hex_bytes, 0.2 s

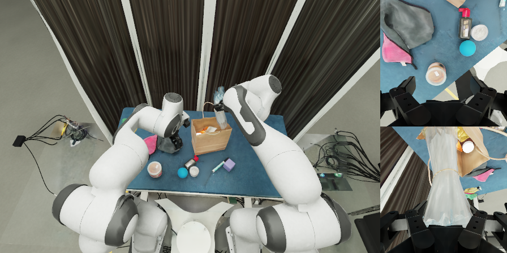R 148 783 639, -47 79 40, -58 7 -81, 53. L -94 952 502, -11 99 -9, 67 0 -74, 85. Camera 1229, 1 85 53, 100 -1 0

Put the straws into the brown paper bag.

87080A88480680080ED2A800800800800800800000
